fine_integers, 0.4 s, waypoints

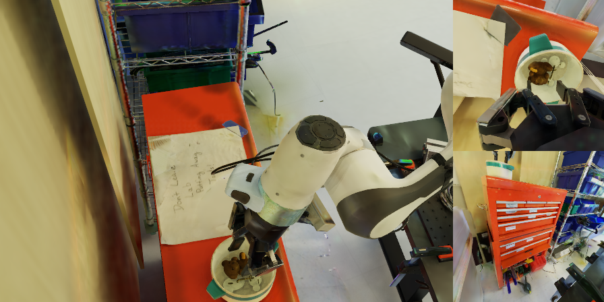R 805 237 395, 33 10 -94, -30 95 0, 50. Camera 877 632 1296, -7 -58 -81, -99 11 0
80517,23703,39512,-4201,27620,727,5047

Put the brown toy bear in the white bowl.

75066,21831,46460,-3988,27778,624,4992
